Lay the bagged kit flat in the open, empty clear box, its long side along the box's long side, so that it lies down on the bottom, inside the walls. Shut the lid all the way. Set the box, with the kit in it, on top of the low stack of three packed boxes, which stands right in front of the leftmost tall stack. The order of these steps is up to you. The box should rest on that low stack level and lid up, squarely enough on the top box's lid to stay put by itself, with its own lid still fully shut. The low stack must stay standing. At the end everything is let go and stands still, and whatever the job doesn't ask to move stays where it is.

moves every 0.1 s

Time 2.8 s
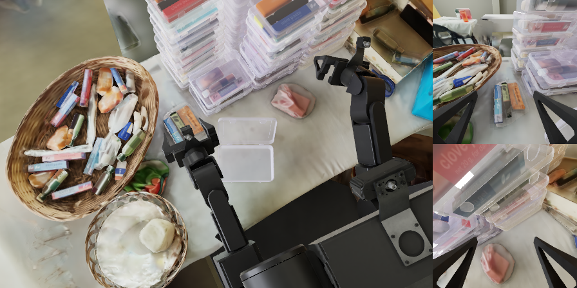C575 R582778384469563571592540505099e618777281 L480780337463539584591500541099e518775224

L499504502497500498500
R499497502 L499508504494500497500
R499496502 L496512512489500494500
R500497502 L495520516483501491500
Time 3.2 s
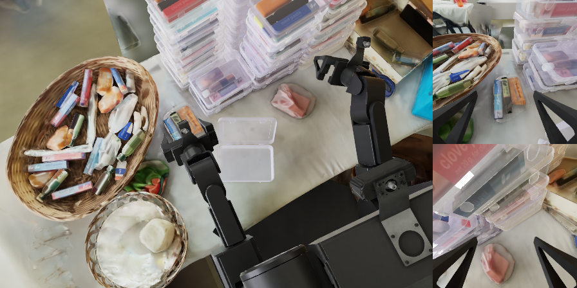C575 R582778384469563571592540505099e618777281 L479785339466554577591499541099e516775228

R500498502 L495522519482501490500
R500498501 L496524519481501490500
L497519515487501493500
L498513511492501496500
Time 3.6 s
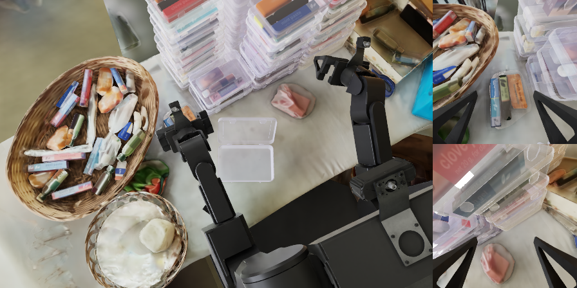C575 R582778384469563571592540505099e618777281 L477792345474573563591498541099e510775240

L501510503495501497500
L501506502
L500501502
hold
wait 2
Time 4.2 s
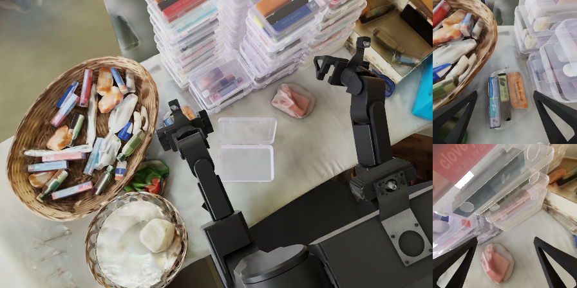C575 R582778384469563571592540505099e618777281 L477794345475575561591497540099e510774242

hold
hold
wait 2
L500503500
L500507501
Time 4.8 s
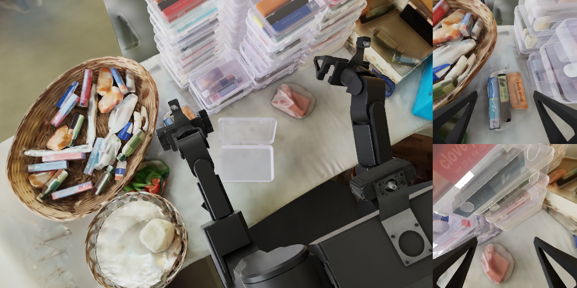C575 R582778384469563571592540505099e618777281 L477794346475575561591497540099e510774242

L500511501
L501514501
L501514501
L502513500
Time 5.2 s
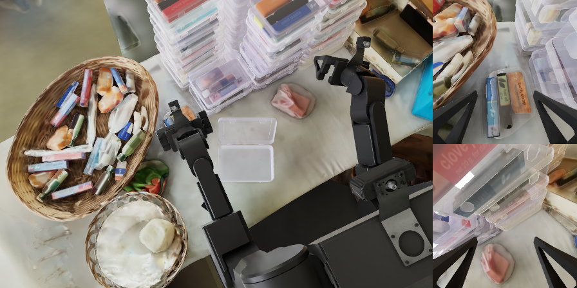C575 R582778384469563571592540505099e618777281 L477798346475575561591497540099e510774242

L502512500
L503512499
L504514499
L504515499
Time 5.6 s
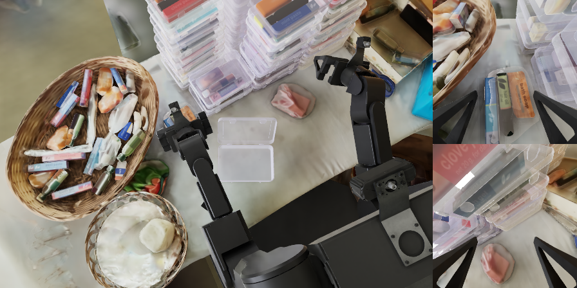C575 R582778384469563571592540505099e618777281 L476801347475575562591497540099e510774242

L505516499
L505515499
L506512498
L505509498
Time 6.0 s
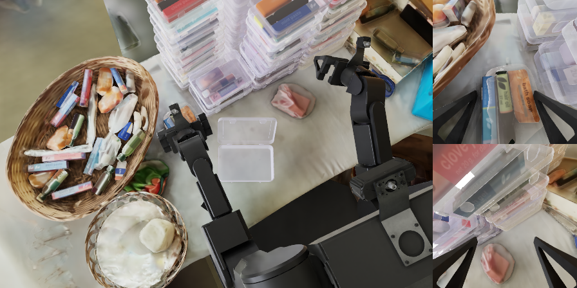C575 R582778384469563571592540505099e618777281 L476805347475575562591497540099e509774242

L504506499
L504505498
L504505498
L504504499
L504504499
L503503499
L502502499
L502502499
L502502499
L502502499
L502502499
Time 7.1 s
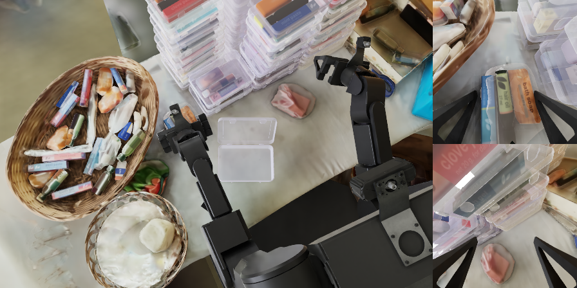C575 R582778384469563571592540505099e618777281 L476806347475575561592497540099e510774242

L502501499
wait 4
L500500500
L499501500
L500501500500500500474
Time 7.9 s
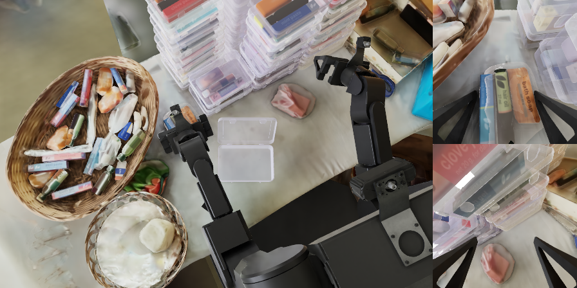C575 R582778384469563571592540505099e618777281 L477807347475575561592497540093e510775242

L499501500500500500474
L499501500500500500487
L499501500500500500489
L499502500500500500489
L499502499500500500489
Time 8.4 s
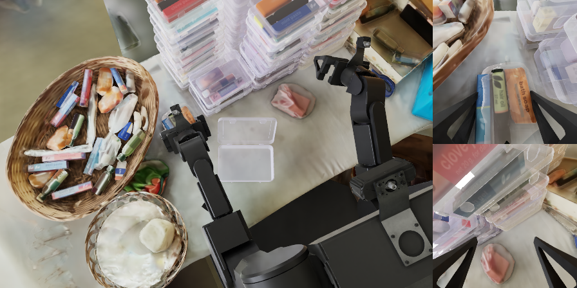C575 R582778384469563571592540505099e618777281 L477807347475575562592497540085e510775242

L500496498
L500490496499501500490
L502473492500504501490
L501459489502507502490
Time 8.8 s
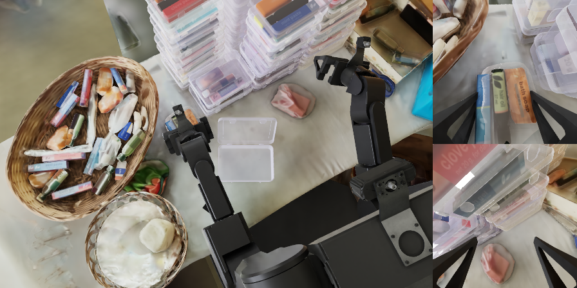C575 R582778384469563571592540505099e618777281 L480804344480578559593497536085e509774239

L500455485504515503490
L494460480504522505490
L491476470503528507490
L495486468502532507490
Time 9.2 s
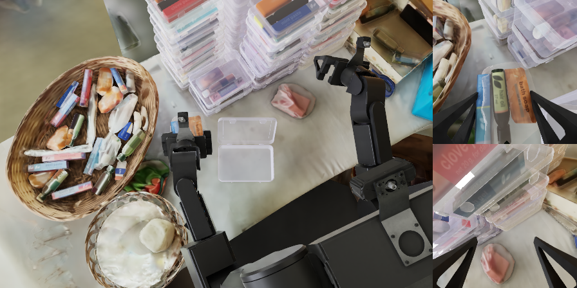C575 R582778384469563571592540505099e618777281 L483794335502575566600498499085e496769228

L495492466500533508490
L498492470501534506490
L499496471499533505490
L499499471498533505490
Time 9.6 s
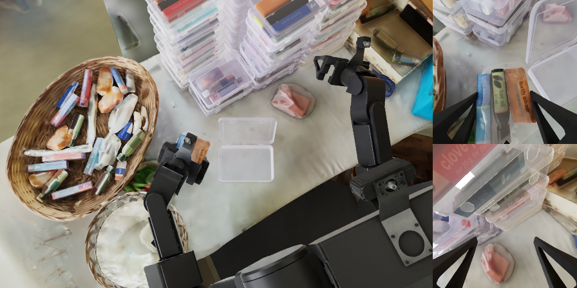C575 R582778384469563571592540505099e618777281 L485794323527576559589504455085e478758218

L506496477500534505490
L509493483501533505490
L522494489501533505490
L532495494500533504490
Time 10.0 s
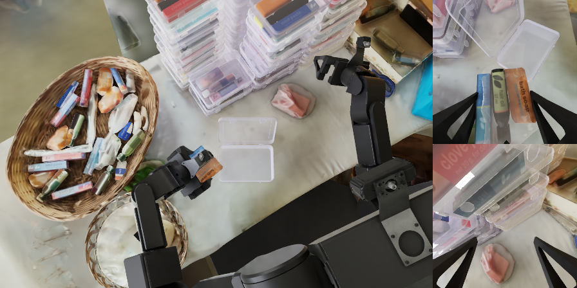C575 R582778384469563571592540505099e618777281 L495794312550579535550507414085e466748224

L547494505501532503490
L555494514502530504490e492496551
L560494517503527501490e495497553
L552494512502525502490
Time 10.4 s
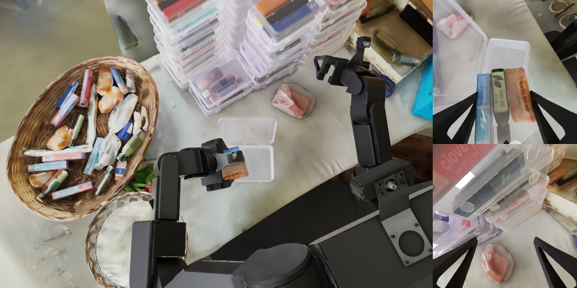C575 R582778384469563571592540505099e618777281 L514795313556582512512507401085e464747240

L534494510502516501490
L524494509502510500490
L509495505502505500490e492489514
L502495504e490487508
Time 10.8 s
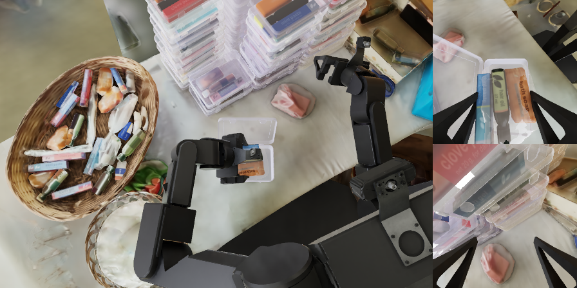C575 R582778384469563571592540505099e618777281 L525795316559580506500508400085e465748249

L496495502501502502490
L494495501
L496494503
L496494503
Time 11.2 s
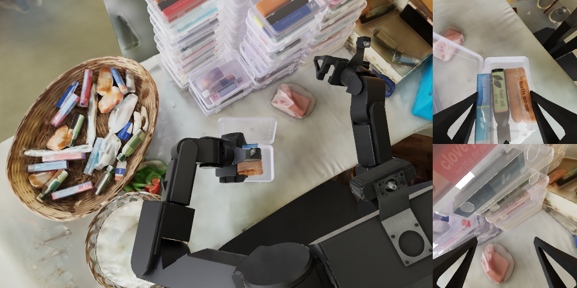C575 R582778384469563571592540505099e618777281 L523794316557582506499508400085e464746250

L497495501
L499497500
L501498500
hold
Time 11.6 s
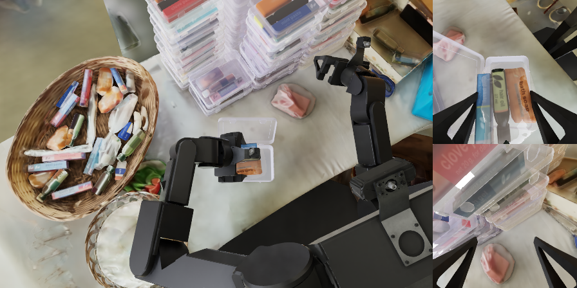C575 R582778384469563571592540505099e618777281 L523794316557582506499509400085e464746251

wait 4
L504500500501501501490
L507501501501502502490
L512503501501503502490e496493511
L515504501502504502490e495491514
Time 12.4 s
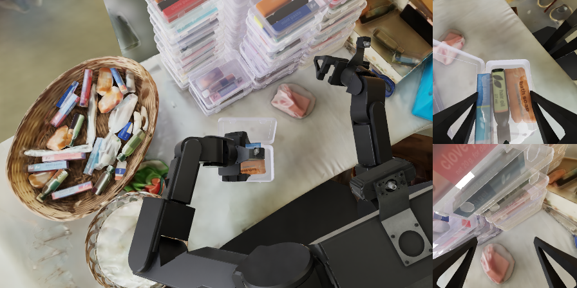C575 R582778384469563571592540505099e618777281 L526794317556582506496510401085e463745252

L510505498501505502490
L503507498
L500510500
L501511499e497495504
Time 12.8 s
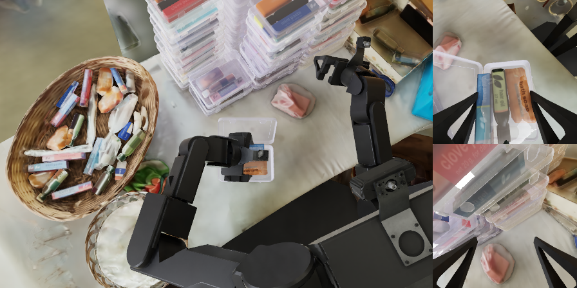C575 R582778384469563571592540505099e618777281 L528796317556583506493512401085e463744255

L501511499e495492505
L497512496
L493511499
L495511500
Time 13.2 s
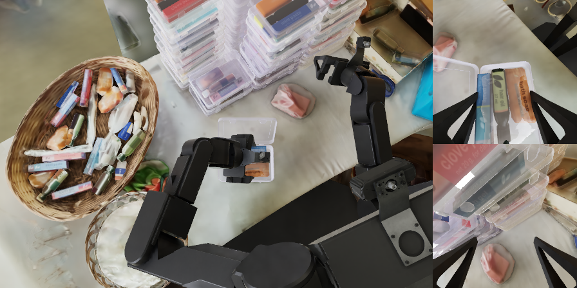C575 R582778384469563571592540505099e618777281 L529799316556583505492512401085e462742256

L497510499
L498508499e497496503
L499506499e497495503
L496505497
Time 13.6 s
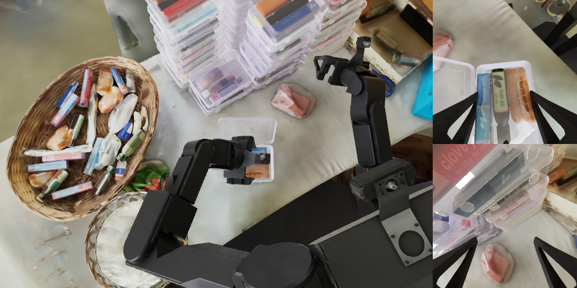C575 R582778384469563571592540505099e618777281 L529801315556583504492511401085e461742257

L495503501
L496502502
L496502502
L497502501
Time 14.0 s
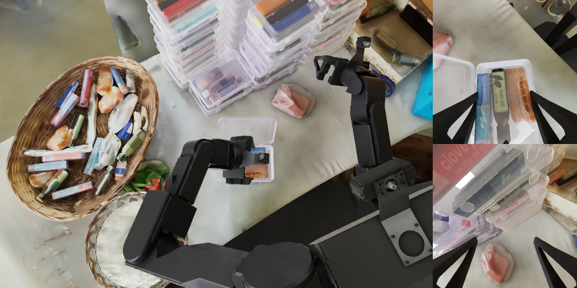C575 R582778384469563571592540505099e618777281 L529801316556583504492510401085e461741257

hold
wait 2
L499502501
L498504502
L498503502500500501514
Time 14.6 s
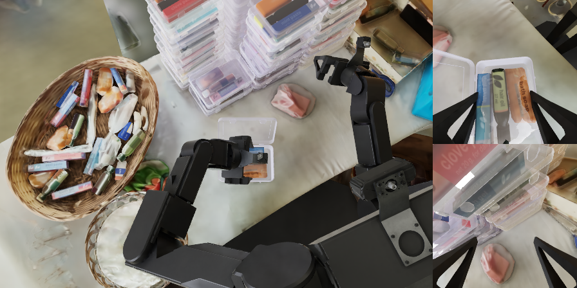C575 R582778384469563571592540505099e618777281 L528802316556583504493510401084e461741257

L500501501500500501505
L502500501
L503500501
L503500500
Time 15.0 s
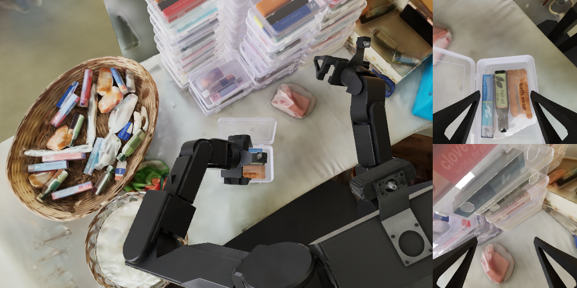C575 R582778384469563571592540505099e618777281 L527802316555584505493510401089e461741257

L503500501
L503495501
L502491501
L502484501
L502478501
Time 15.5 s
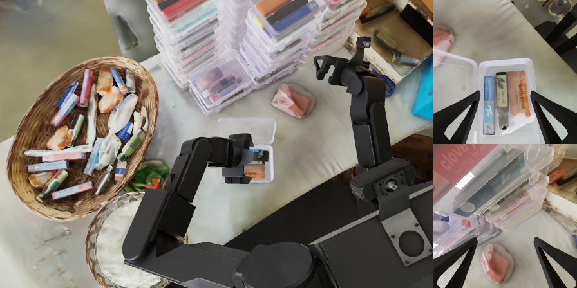C575 R582778384469563571592540505099e618777281 L528799316555584504494509401089e460740257

L499463501503501500500e486480501
L495452500504499501500e480472499
L487446499509498506500
L489444496512496507500
